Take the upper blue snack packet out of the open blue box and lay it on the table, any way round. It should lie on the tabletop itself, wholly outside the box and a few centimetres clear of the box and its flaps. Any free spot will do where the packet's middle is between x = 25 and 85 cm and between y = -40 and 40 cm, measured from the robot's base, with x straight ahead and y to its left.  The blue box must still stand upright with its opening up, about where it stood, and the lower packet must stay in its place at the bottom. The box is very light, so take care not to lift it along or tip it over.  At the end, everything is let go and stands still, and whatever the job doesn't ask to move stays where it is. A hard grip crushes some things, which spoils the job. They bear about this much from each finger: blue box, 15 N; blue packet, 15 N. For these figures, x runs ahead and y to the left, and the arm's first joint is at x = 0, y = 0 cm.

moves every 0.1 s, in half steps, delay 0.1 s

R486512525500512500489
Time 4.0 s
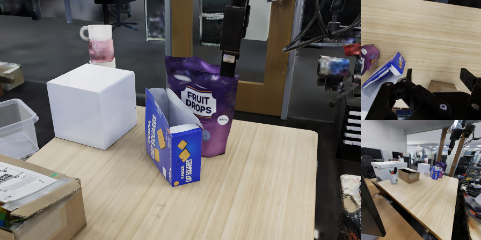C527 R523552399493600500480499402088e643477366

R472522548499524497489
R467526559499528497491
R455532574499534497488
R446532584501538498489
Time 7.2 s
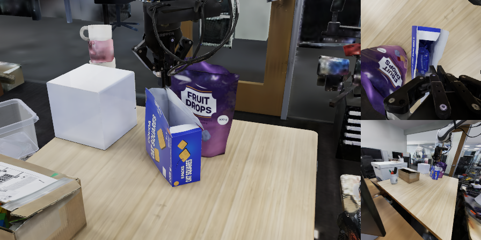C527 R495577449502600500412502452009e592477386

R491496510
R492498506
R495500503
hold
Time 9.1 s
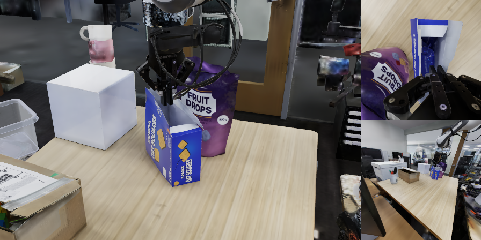C527 R496590452500600500409500459009e588479389

R509518497500500500515
R509520497500500500515
R511516497498500499529
R511514497498500499521
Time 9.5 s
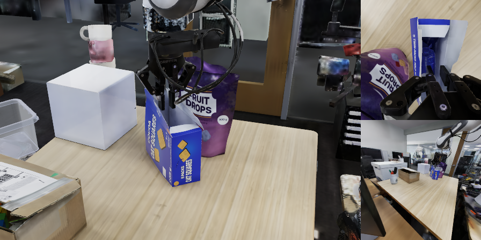C527 R496592452500600500409500460022e587480389

R511510497500500500534
R511508497500500500528
R511506497500500500537
R513506498500500500528
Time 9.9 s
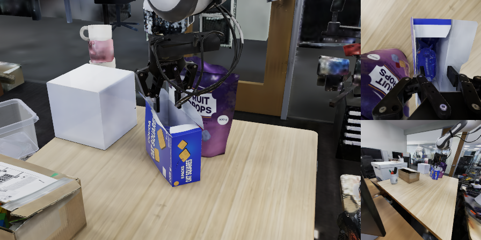C527 R497593453501600500408500460051e587480389

R511506497500500500519
R511506497500498500511
R510504495
R510504495
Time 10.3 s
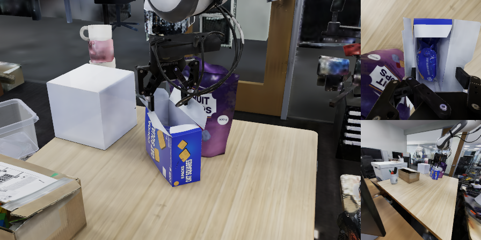C527 R497594453501600500408500460075e587480390

R509504497
R508500496
R507498498
R504494499
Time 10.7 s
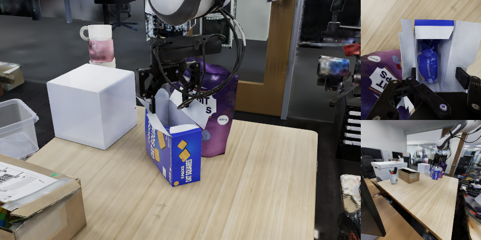C527 R498595452501600500408501460075e587480389

R504494499
R503494499
R503496499
hold
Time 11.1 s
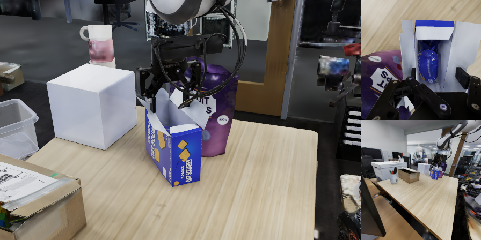C527 R498594452500600500408500460075e587480389

hold
hold
hold
hold
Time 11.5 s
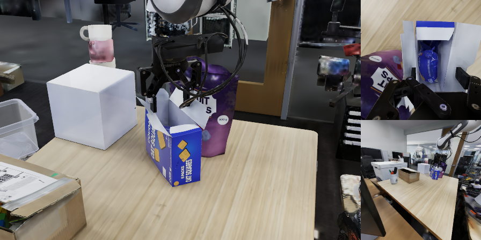C527 R498594452500600500409500459075e588479389

R499500502500486500500
R499500504500470500500
R498500506500458500500
R496500505500452500500
R494500504500448500505
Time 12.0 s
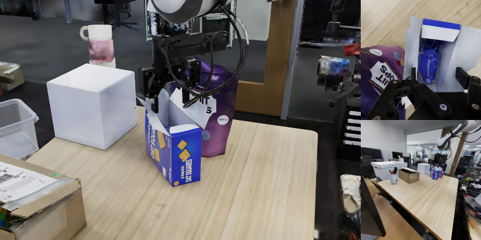C527 R499594453500600500416500446075e588479389

R492500504500448500505
R491502503500448500506
R488502505502448501500
R488502505502446501500
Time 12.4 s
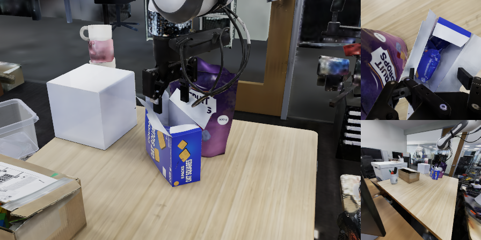C527 R499594453500600499433500426081e588479389

R487502506502446501500
R489502507502446501500
R489502509503446499500
R489502509503446499505
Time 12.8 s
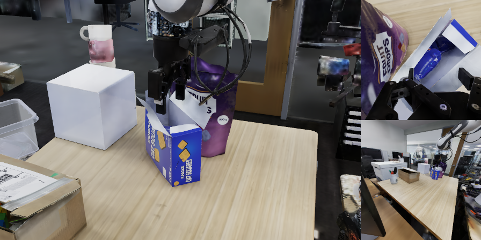C527 R499594453500600499456499410082e588479390

R487502508503446499505
R484502512503446499505
R482502517502446501500
R478502524502446501500
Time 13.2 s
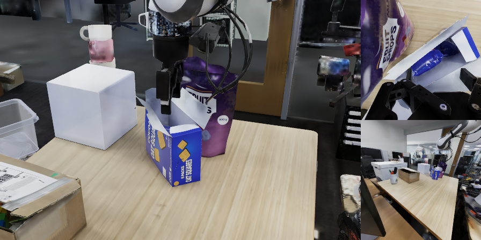C527 R499594453500600499482499402088e588479390

R475504532503448499500
R472506535503448499500
R469508536503446499500
R469514536501452498500
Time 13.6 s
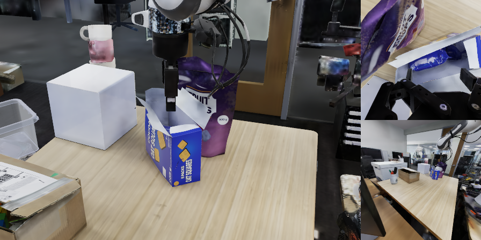C527 R498593456499600500509500400088e587480391

R469518536501458498500
R473524527501474498500
R476528517503484499500
R489520482507492504500
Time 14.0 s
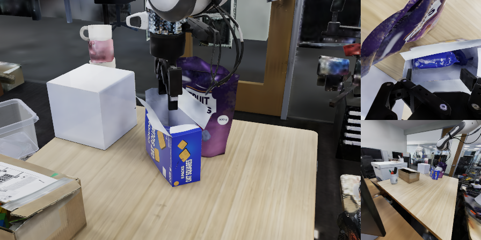C527 R497595460500600500528500404088e585481393

R499510451510496507500
R504504453508498507500
R517498440510500507500
R522494438510504507500
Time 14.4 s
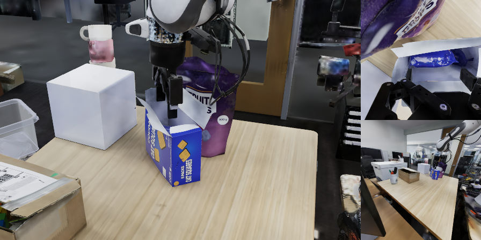C527 R496598456497600502532503405088e586481392

R518508449509502505500
R511522459506500500500
R500532475502496494500
R491540482499492491500
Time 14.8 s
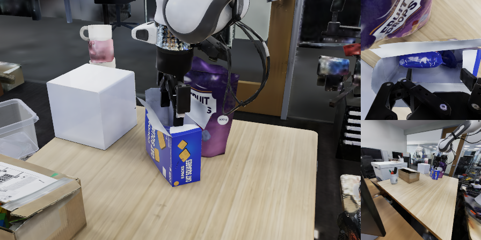C527 R499599449495600504534506406088e590478388

R483542482495494490500
R480544477490496491500
R477534474492496491500
R474522471494498494500
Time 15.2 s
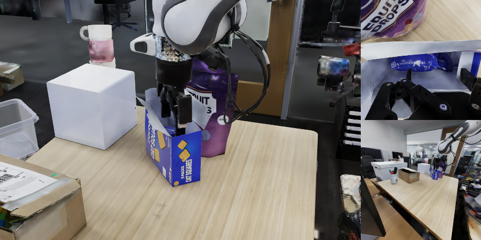C527 R500604446498600503536503407088e588479389

R472510468495500496500
R474504464
R474502464
R476502463
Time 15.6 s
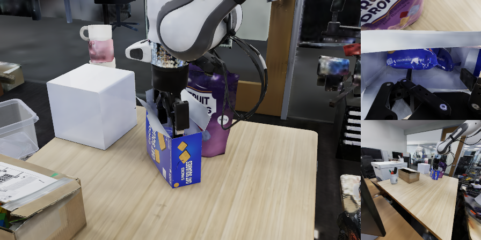C527 R498606443499600502539502408088e587480389

R479500479501510503500
R485500493504512506500
R489500503506514506500
R493500508510514507500
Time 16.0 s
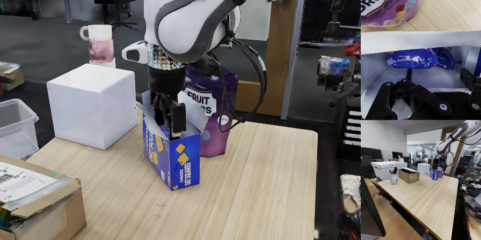C527 R496606441498600502538503407088e586480389

R496498513512512508500
R499496516512512508500
R499494516512512508500
R499494510508510507500
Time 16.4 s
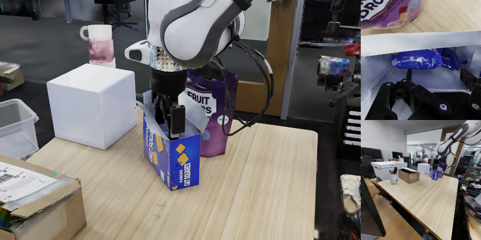C527 R496607443494600506534508406088e587480389

R499496504507508504500
R498496499503508503500
R496496499504506501500
R496496499504506501500
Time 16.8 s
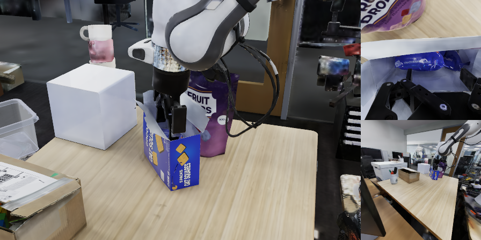C527 R496606444492599508533510406088e588479388

R496496499504506501500
R496498499
hold
hold
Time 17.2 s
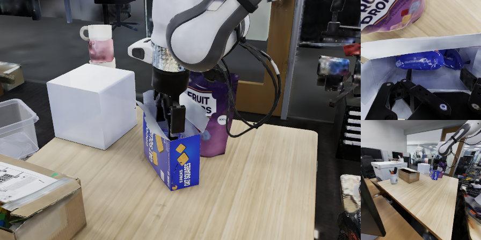C527 R496606444492599510530512405088e588479388

hold
hold
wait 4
R501502490490494491500
R502502482480488483500
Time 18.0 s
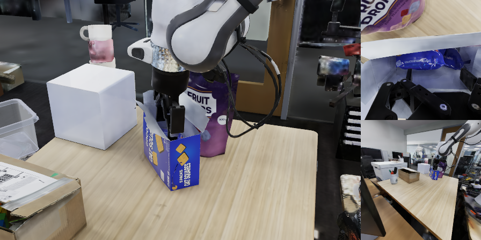C527 R496606444492599510530512405088e588479388

R499502483480488483500
R489500482483488488500
R483504482486490491500
R483508480487492494500
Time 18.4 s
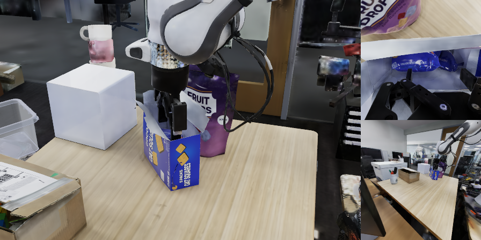C527 R498605443498600505533506406088e588479388

R482510477489492496500
R481508475489492496500
R482506477490492497500
R483506482490494497500
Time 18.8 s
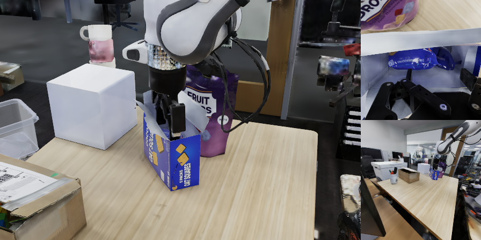C527 R497605441499600504535504406088e587480388

R486506485490494497500
R487506488490496497500
R489506488490496497500
R489506488490496497500
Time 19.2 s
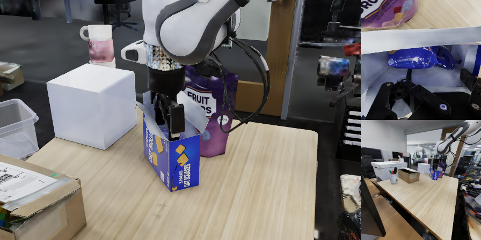C527 R496605440499600504535504406088e587480388

R488506492492496498500
R490506497494496498500
R496504501
hold
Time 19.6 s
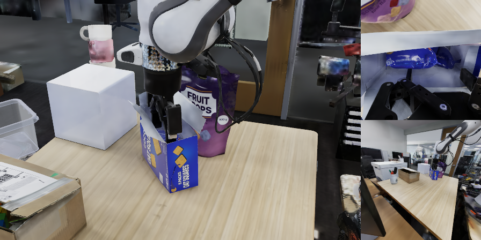C527 R495606438500600500537500407088e585480389

R503500505
R503496503
R502496501
R501496498
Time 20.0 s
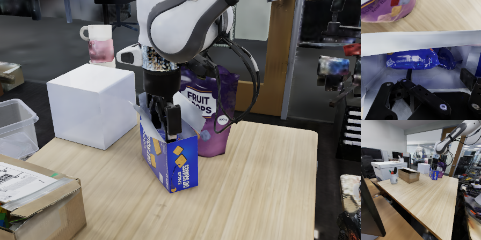C527 R495607439501600500537499407088e585481389

R501496498
R503496499
R503496499
R503496499
R503496499
R503496499
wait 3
R504502499
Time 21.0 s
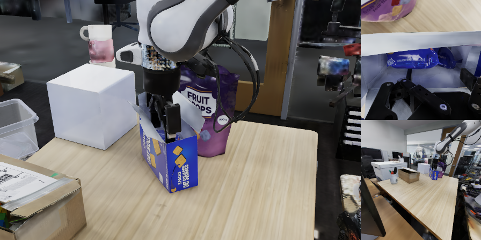C527 R494606439500600500537500407088e585481389

R504502499
R504502499
R503506511508504502500
R500510525513506506500
R498516539520508509500
R497520549524510512500
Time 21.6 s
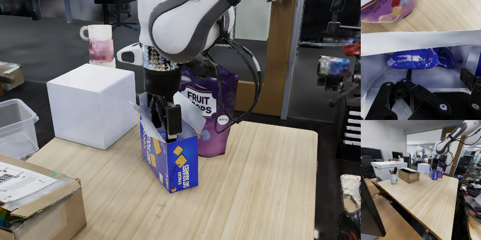C527 R495607440499600502537502407088e585481389

R495528541522508511500
R493534527517506507500
R492540518515506507500
R489542515515506507500
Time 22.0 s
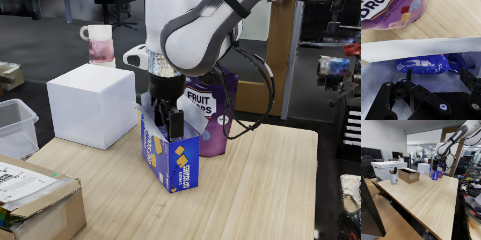C527 R496609444496599509534510407088e585481389

R485536520518510510500
R485532527521514513500
R495518530523518514500
R500498534524520516500
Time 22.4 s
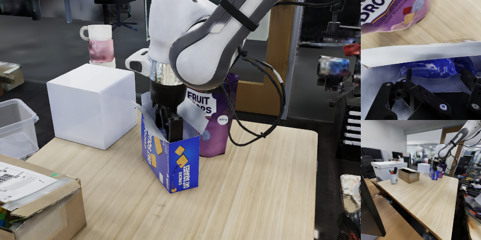C527 R495612447493598517530519406088e584481389

R501478536520518515500
R504466535514516515500
R503458537508516513500
R502454540505516510500
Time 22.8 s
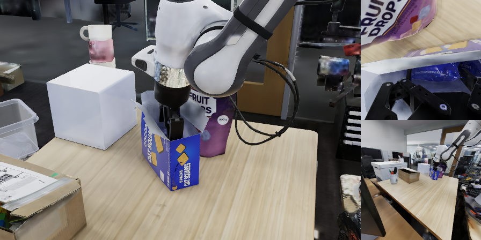C527 R496610452490596526521527406088e585480389

R501456544502512507500
R498462546499512504500
R497474535497508501500
R494484525
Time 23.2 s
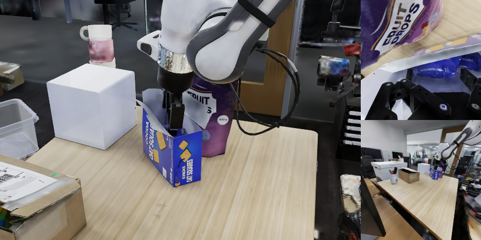C527 R497604457488596527514529405088e588479388

R495494517
R494498511
R494500511
R494500511
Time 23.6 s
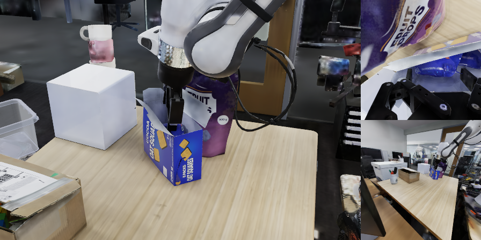C527 R497603458488596527512528405088e589479388

R495502509
R496504507
R494506504
R495506503
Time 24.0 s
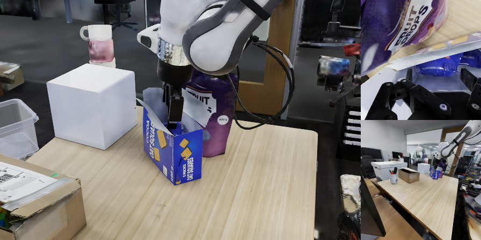C527 R497602459488596527513528405088e588479389

R496504501
hold
hold
hold
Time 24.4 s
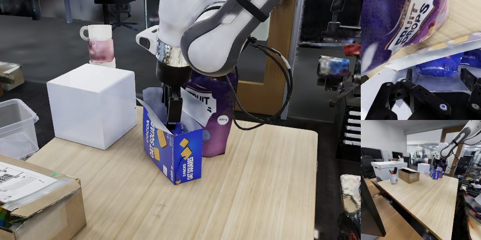C527 R496603460489596527513528405088e588479389

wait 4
R501496503
R501494509501500503500
R501492511
R501490515
R501486517
R501488515
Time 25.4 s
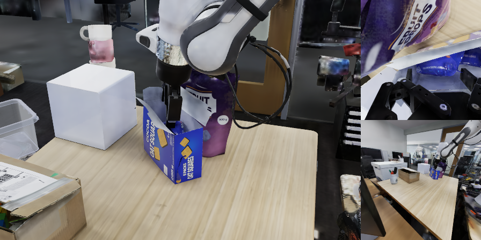C527 R496602461488596527513528405088e588480389

R501492511
R503494505
R503496503
R503498503
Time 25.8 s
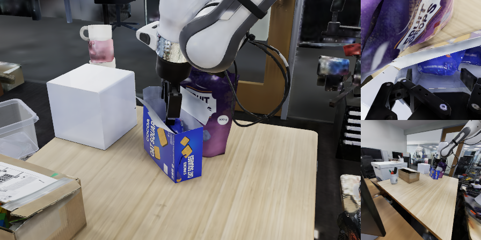C527 R496601462488595527513529405088e588480389

R503498503
R503498503
R503498503
R504498501
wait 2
R499498496
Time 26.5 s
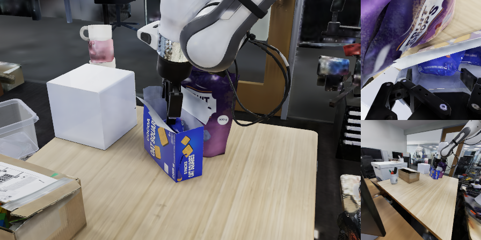C527 R496601463488595527513529405088e588479389

R499498496
R499498496
hold
hold
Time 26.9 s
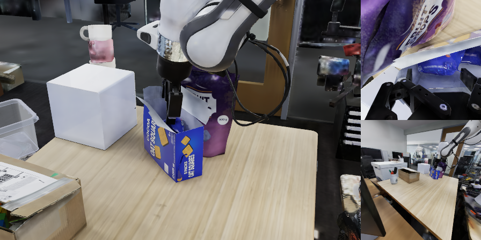C527 R496601463488595527513529405088e588479389

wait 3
R503498503
R504496508499498502500
R505494512
R504492514
R503494511
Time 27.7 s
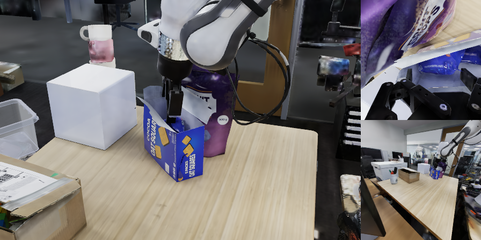C527 R497600463487595527513529405088e588479389

R499496508
R497500503
R497500501
R497500501
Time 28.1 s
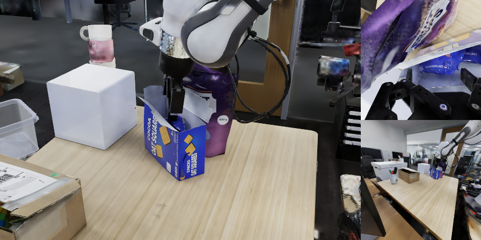C527 R497600464487595527513529405088e589479390

R497500501
R497500501
R497500503
R497500503
R497500503
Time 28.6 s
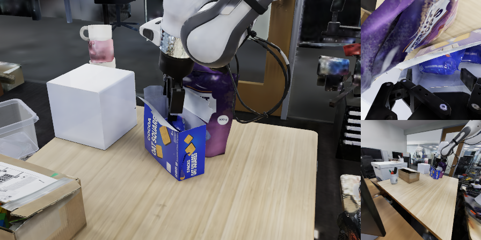C527 R497600464487595527514528405088e589479390

R497500503
R497500503
R497500503
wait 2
R496498507501494498500
R494494511501488498500
R493492515501484496500
R492490518501484496500
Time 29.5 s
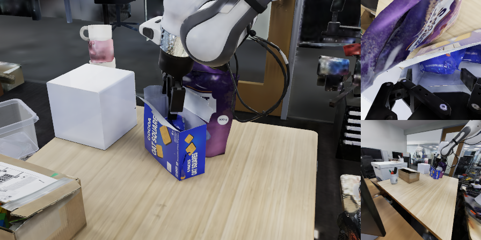C527 R497599465486595527517529406088e589479390

R494494513501488496500
R494500506501494498500
R495504503
R496506499
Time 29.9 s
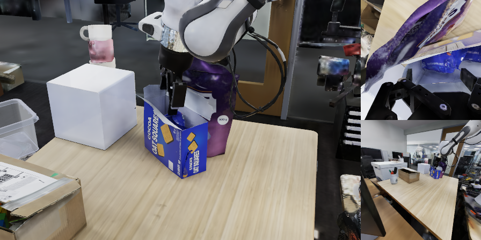C527 R496597467484595527522530407088e589479390

R496506499
R497506501
R497506501
R497506501
R499504502
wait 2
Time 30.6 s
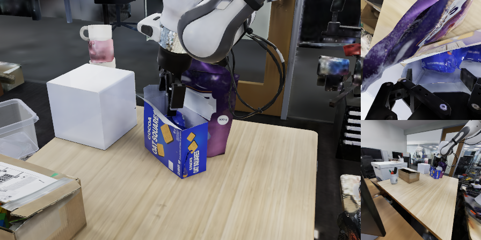C527 R495598467485595527523530407088e588480390

hold
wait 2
R502498501501498496500
R503496505504496495500
R502494507504496495500
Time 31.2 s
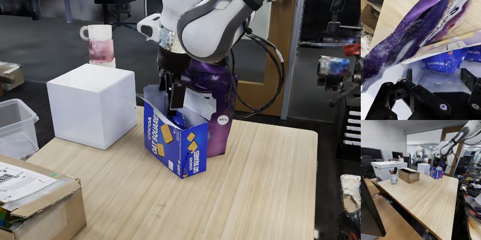C527 R495598467485595526523529407088e588480391

R501492511506494494500
R502492513509494492500
R502492513509492492500
R503496511508496494500
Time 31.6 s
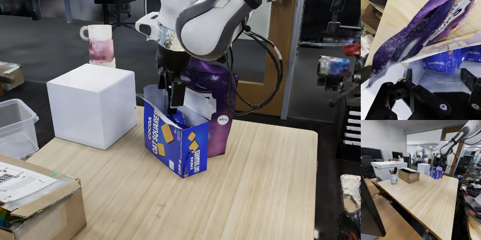C527 R495597468486595527526530408088e588480391

R503498509506498496500
R504500508
R502500507
R503500505
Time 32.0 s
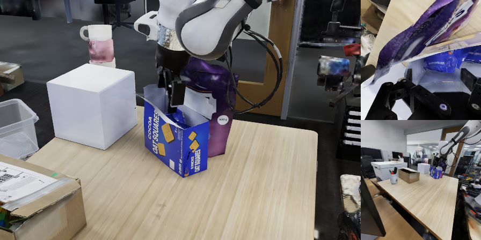C527 R495597469487595528528531409088e588480391

R503500505
R503500505
R503500503
hold
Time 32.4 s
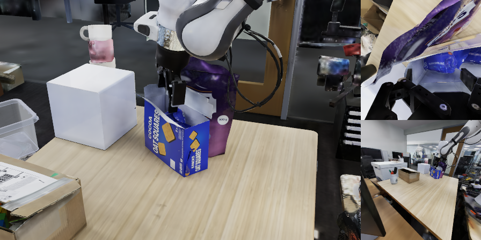C527 R496597470488595529529532410088e588480391

hold
hold
hold
hold
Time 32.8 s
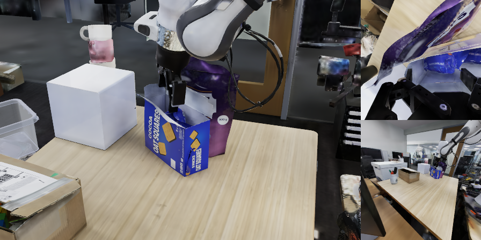C527 R496597470488595530528532410088e588480391

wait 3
R499498504500498500500
R498494508503496499500
R496492511503494497500
R495490515503492497500
R495490517503490497500
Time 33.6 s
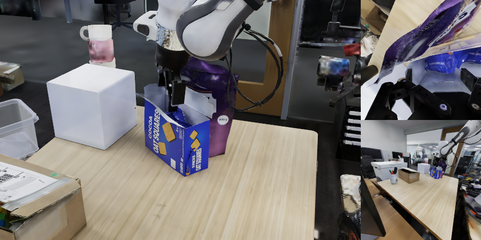C527 R496596470489594531529533410088e588480391

R494492519504490495500
R497494516504490495500
R498496514501490496500
R499498510501492498500
